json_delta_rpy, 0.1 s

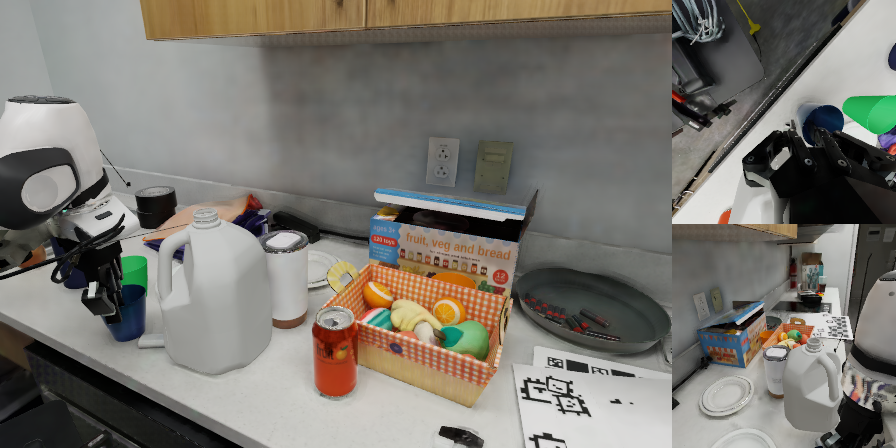R 297 304 73, 8 15 -99, 47 87 17, 28. Camera 178 -348 448, 64 67 -38, 72 -70 -1

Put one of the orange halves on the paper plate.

{"arm": {"position": {"x": -0.8, "y": -1.4, "z": 9.1}, "rotation": {"roll": 0.0, "pitch": 0.0, "yaw": -0.1}, "grip": 0.31}}
